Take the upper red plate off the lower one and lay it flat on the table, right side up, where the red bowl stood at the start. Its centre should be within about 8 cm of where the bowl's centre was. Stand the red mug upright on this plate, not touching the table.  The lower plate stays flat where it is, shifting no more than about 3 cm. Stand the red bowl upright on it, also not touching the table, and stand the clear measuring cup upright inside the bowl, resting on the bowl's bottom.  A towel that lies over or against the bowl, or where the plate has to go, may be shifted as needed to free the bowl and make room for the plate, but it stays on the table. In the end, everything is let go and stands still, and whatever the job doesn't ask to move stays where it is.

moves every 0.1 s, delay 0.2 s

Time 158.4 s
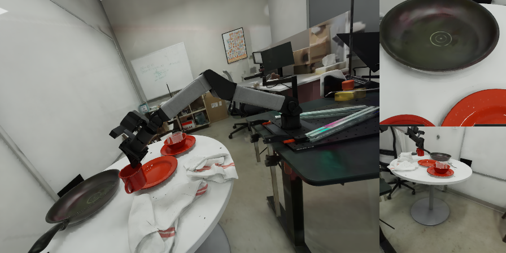C517 R413569372417554511514501599007

R503507514500501499494
R505507528500503499494
R508507541500505499494
R507496549500505501494
R504483543500504504494
R503473538500503506494
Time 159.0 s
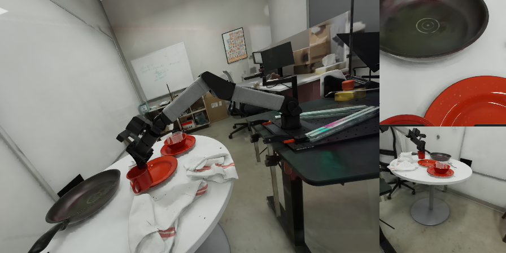C517 R416579383421559516520500598007

R504470537501503506494
R504473538501502505494
R503478541502502505494
R501482539502502505494
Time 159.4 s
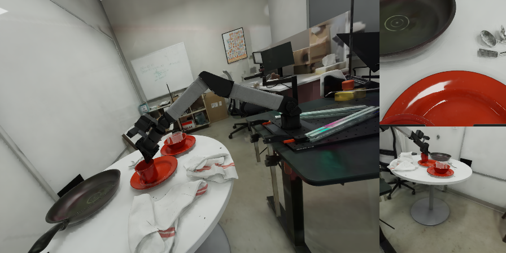C517 R418579395422559520525501597006

R501483531502501505494
R498488519502499505494
R497494509501498504494
R496497503501497503494
